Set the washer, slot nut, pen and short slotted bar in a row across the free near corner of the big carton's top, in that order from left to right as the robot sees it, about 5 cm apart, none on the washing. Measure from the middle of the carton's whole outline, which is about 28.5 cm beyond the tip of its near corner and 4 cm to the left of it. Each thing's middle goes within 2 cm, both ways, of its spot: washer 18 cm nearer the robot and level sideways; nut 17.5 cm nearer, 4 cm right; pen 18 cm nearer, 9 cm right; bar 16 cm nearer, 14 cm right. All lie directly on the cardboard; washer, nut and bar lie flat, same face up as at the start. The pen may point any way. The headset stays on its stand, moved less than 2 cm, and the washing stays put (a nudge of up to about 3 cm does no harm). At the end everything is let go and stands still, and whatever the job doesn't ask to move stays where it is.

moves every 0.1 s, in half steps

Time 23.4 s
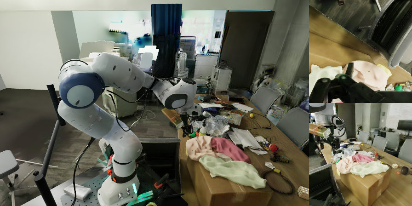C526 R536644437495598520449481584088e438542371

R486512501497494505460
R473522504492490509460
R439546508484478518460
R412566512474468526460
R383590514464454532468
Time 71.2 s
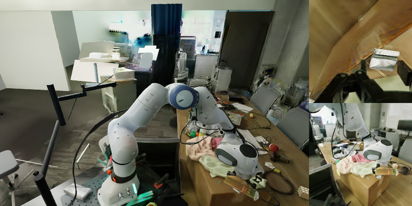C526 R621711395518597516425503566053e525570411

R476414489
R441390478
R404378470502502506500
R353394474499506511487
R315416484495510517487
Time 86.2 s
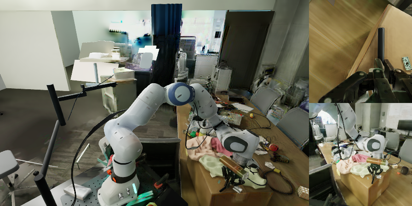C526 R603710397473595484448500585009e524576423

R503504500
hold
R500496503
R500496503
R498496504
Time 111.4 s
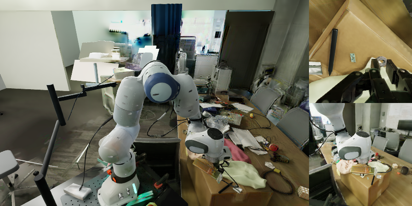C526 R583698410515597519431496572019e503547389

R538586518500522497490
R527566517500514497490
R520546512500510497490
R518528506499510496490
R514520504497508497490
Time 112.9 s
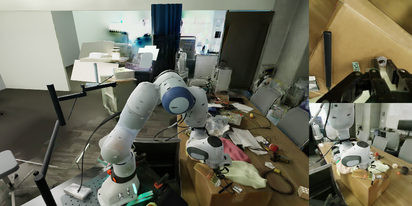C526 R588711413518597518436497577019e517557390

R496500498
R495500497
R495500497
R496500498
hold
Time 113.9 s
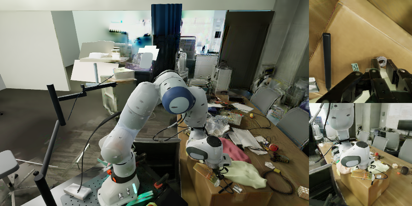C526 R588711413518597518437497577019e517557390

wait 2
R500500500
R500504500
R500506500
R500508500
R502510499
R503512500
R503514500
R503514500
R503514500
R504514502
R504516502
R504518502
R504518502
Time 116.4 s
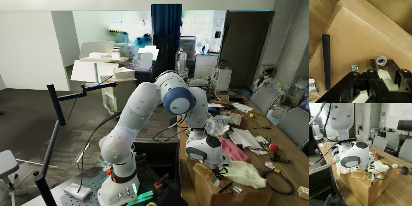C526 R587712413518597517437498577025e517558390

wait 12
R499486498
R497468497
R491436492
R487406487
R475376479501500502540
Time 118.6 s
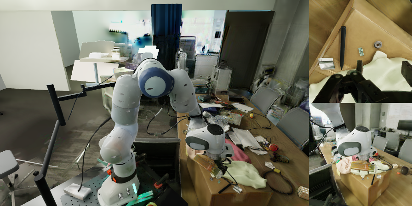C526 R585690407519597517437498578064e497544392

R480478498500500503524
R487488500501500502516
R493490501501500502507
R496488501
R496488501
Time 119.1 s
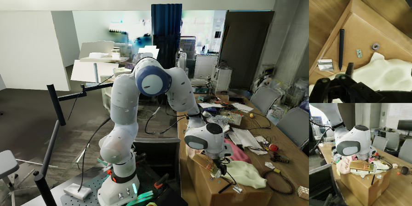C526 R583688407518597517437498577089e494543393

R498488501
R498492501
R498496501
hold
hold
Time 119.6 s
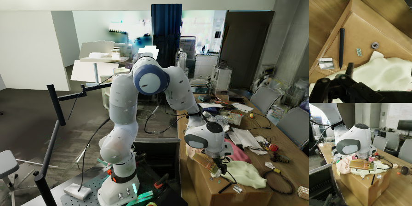C526 R582687407518597517437498577089e493542393

hold
hold
hold
hold
hold
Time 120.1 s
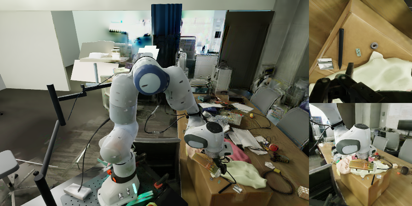C526 R582687407518597518437498577089e493542393

hold
hold
hold
hold
hold
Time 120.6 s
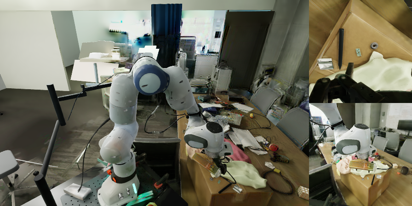C526 R582687407518597518437498577089e493542393

hold
hold
hold
hold
hold
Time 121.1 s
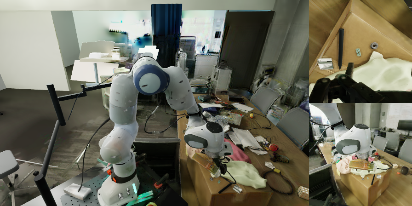C526 R582687407518597518437498577089e493542393

done
